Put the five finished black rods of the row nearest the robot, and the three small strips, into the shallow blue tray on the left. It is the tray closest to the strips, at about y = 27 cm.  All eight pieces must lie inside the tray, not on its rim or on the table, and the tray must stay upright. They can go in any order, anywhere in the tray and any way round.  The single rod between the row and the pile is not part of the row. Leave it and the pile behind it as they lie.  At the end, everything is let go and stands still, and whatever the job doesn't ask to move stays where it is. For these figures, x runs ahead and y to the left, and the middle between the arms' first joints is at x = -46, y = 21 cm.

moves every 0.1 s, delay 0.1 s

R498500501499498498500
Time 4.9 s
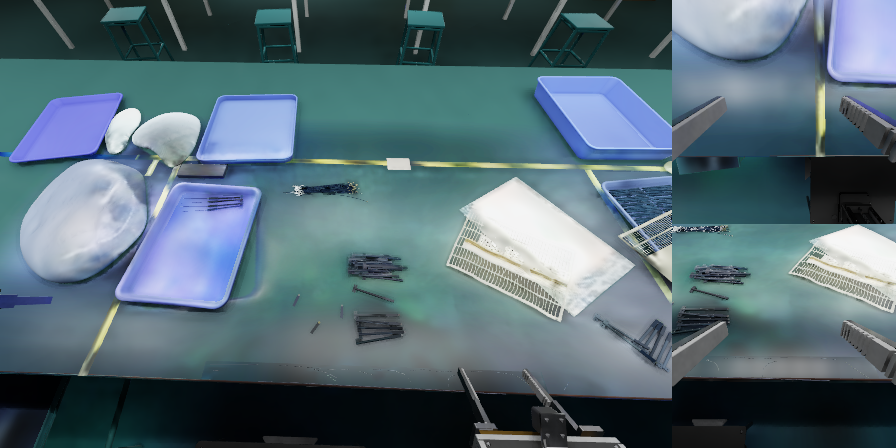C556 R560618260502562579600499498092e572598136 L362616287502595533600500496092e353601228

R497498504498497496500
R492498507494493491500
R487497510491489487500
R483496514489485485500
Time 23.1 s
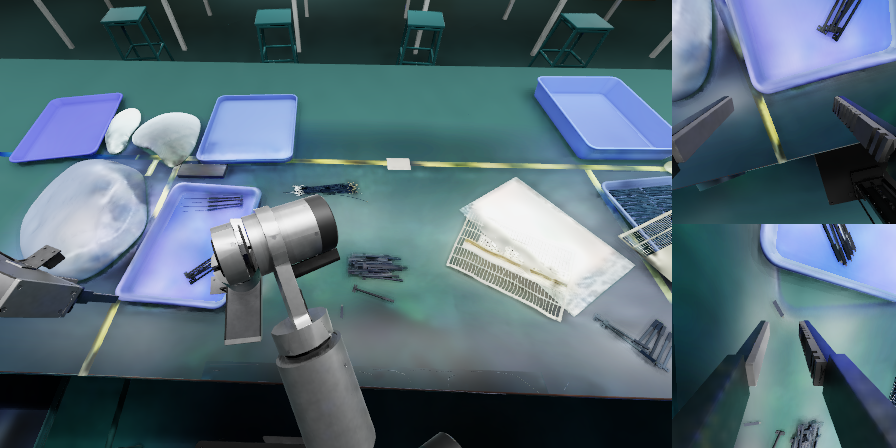C556 R462625294478595523491475596024e513587227 L395617292504597523593505464079e368595239

R560501480493500493500e530513507 L560508511496518502482
R561501481494500493500 L560516510496517502475
R560501481493500493500 L560522510496518502481
R560500481493501493500 L560527510496518501479
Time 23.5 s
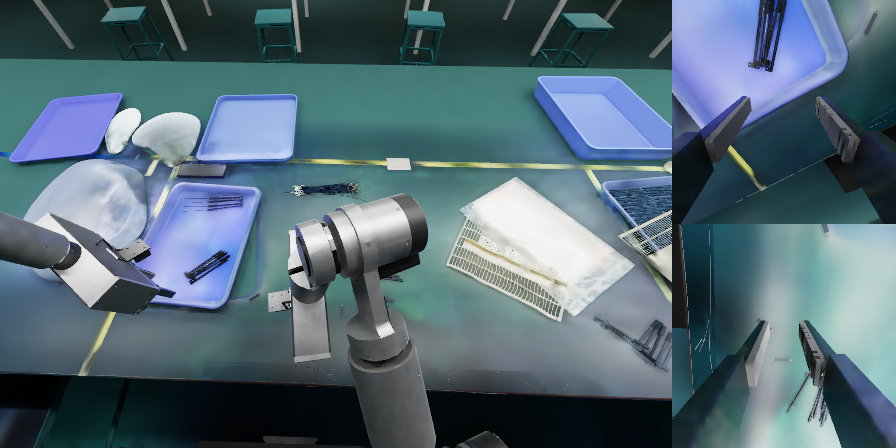C556 R488625284488598512488486598024e525592229 L421622296506599515579505440049e380588245

R560501481494501493500 L559531511496517500485
R552500483495500494500 L555532509496516500487
R547500485495500495500 L551531509497515500492
R532500490496500496500 L537526506498511500500
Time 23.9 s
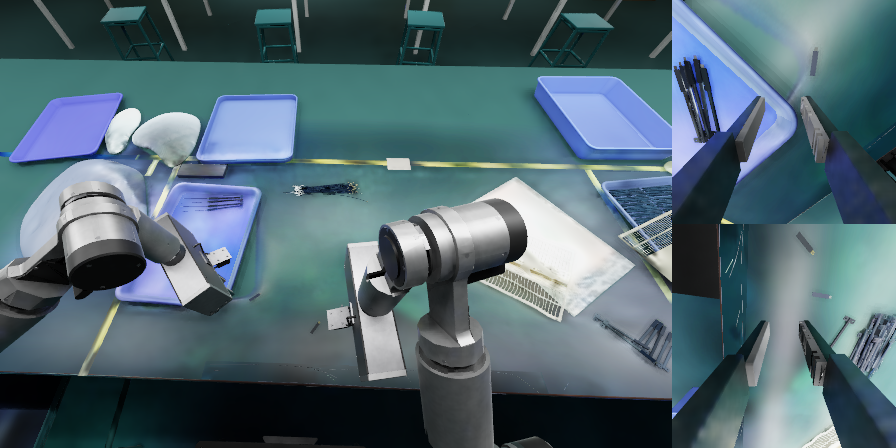C556 R512625276497600503488496599024e537595230 L446636299508599508561501421028e392580247

R519501495498501498500 L526520504499507500500
R507500498 L513512503500503500500
L505506501
L501503500
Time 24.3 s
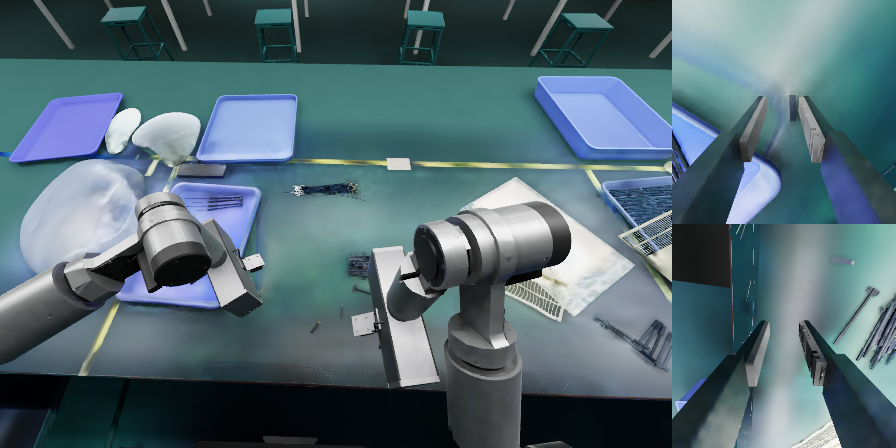C556 R519626274500600500489500599024e542596231 L455643301508599506554500416026e399575248

hold
hold
hold
L499501496499500501500
L498501493498499503500
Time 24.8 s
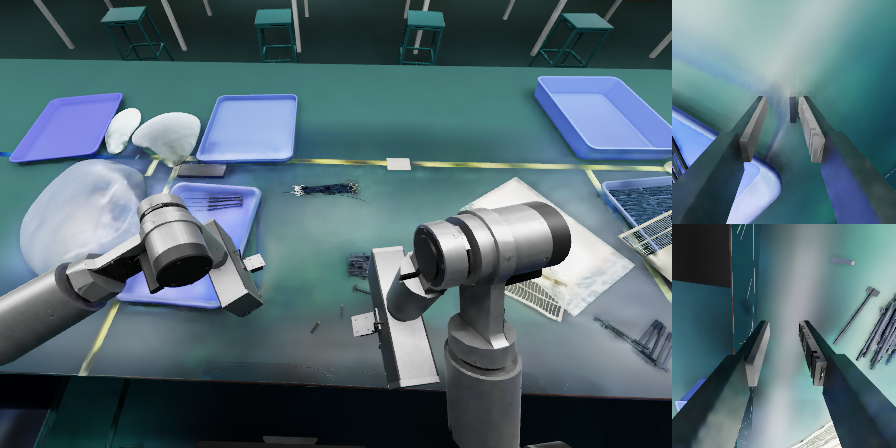C556 R519626274500600500489500599024e542596231 L455644301508599506553500416026e399574248

L498501493497499503500
L498500493498499503500
L499499496
hold
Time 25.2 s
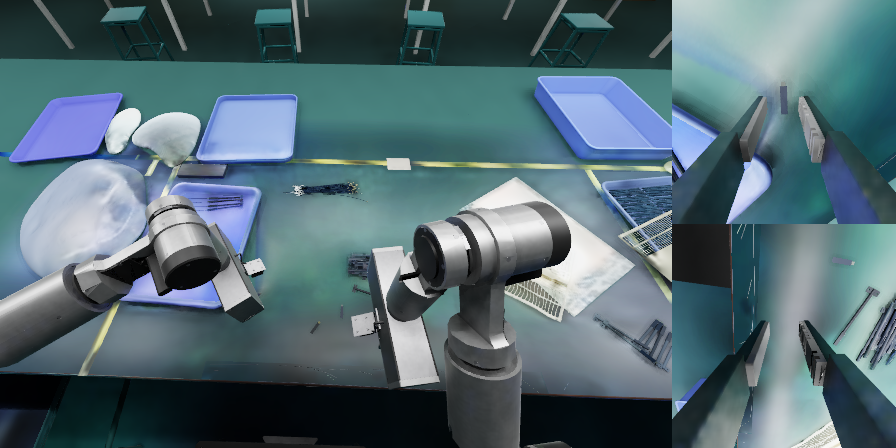C556 R519626274500600500489500599024e542596231 L454644298504600503555500416026e401573248

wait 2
L500501500
L500502500
L500503500
L500503500
L500502500500499500500
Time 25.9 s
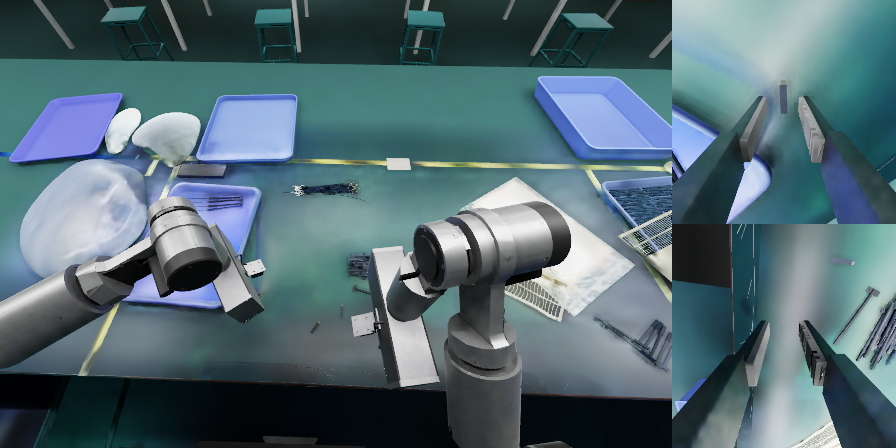C556 R519626274500600500489500599024e542596231 L454645298504600503555500416026e401573248

L500502500
hold
L500502500
L500502500e496498503
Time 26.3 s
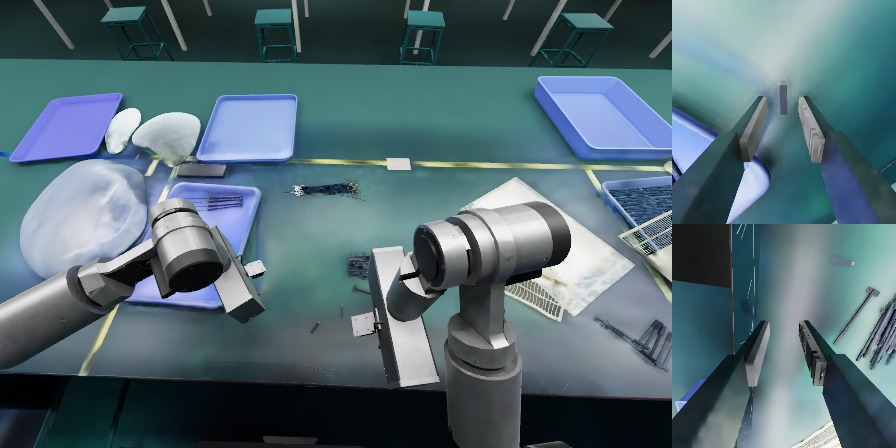C556 R519626274500600500489500599024e542596231 L454645298503600503556501417026e401574248

L500503500e496498504
L501502500
L500502500
L500500500
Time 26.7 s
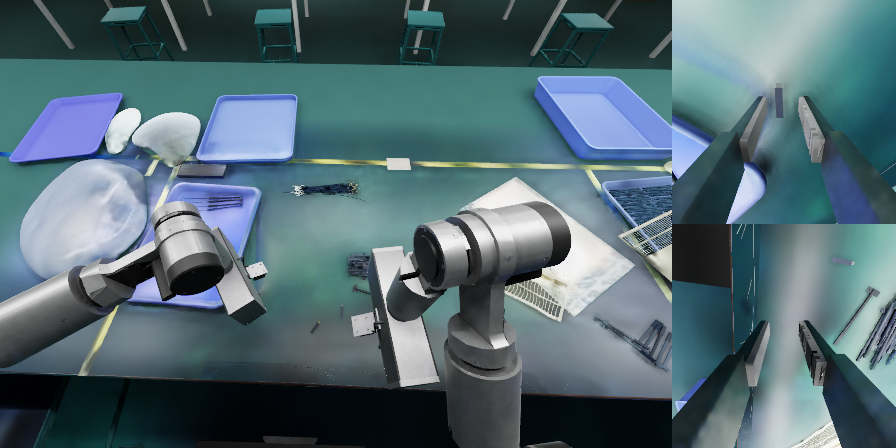C556 R519626274500600500489500599024e542596231 L455646297504600503555500417026e400573248

L500500500
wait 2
L500500500500500500474
L500500500500500500474
L500500500500500500485
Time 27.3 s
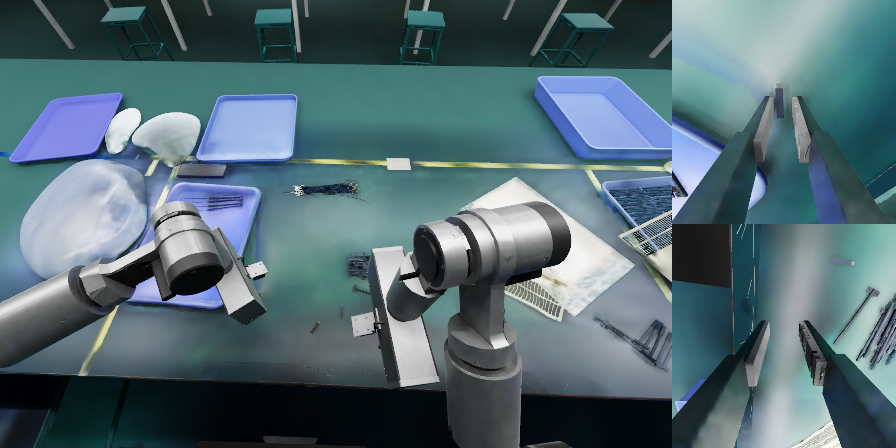C556 R519626274500600500489500599024e542596231 L455646297504600503555500417010e400573248

hold
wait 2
L500497500
L500493500
L500489500
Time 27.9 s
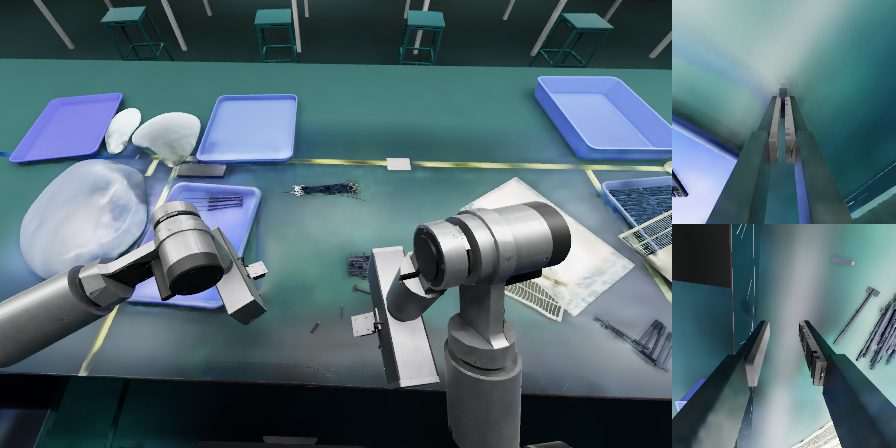C556 R519626274500600500489500599024e542596231 L455645297504600503555500417004e400573249

L500486500
L500491500
L500498500
hold
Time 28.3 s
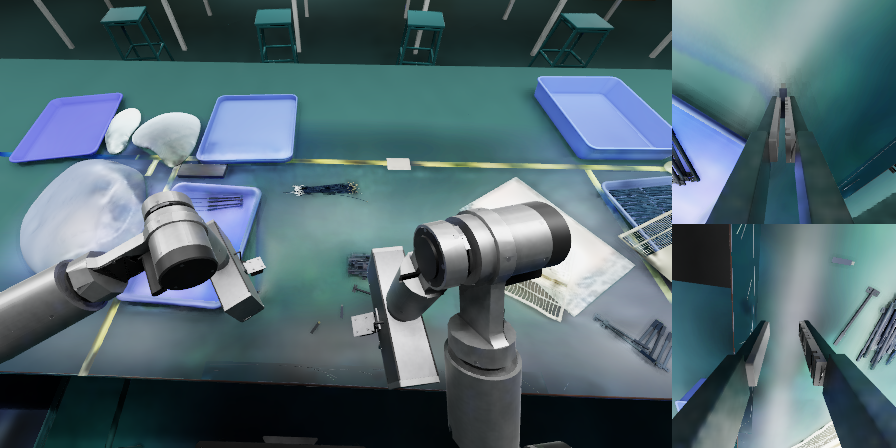C556 R519626274500600500489500599024e542596231 L455641297504600503555501417004e400572249

hold
L495496501
L490493502
L477489505499500501497
L466485508
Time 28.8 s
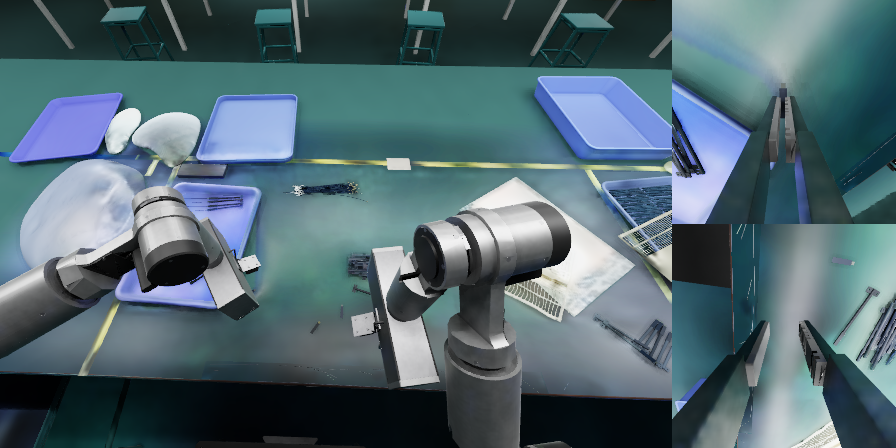C556 R519626274500600500489500599024e542596231 L451639298504600503555500417004e397573250

L459490510499500502497
L455497510498500503497
L461506509
L468513508
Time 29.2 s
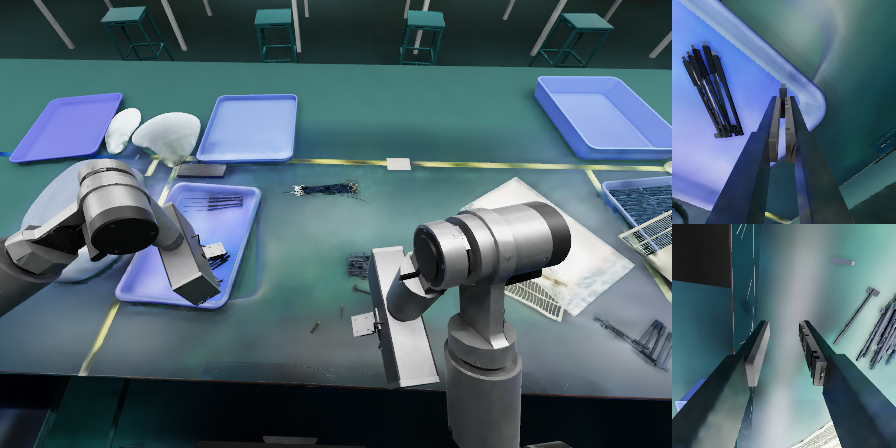C556 R519626274500600500489500599024e542596231 L434636302501600501555500417004e388574253

L481516504
L491518502
L497514501499500501517
L500509500499500501516
